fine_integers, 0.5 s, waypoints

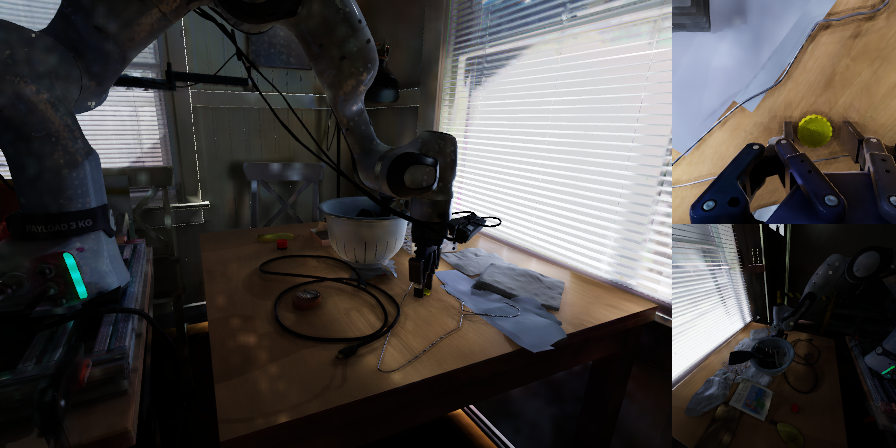R 648 -98 11, -1 0 -100, -87 -50 1, 49. Camera 154 -671 373, 41 87 -28, 90 -43 1
64808,-9824,1065,27186,-15719,-174,4890

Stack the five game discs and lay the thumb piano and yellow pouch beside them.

64722,-9686,1145,27227,-15659,-145,36
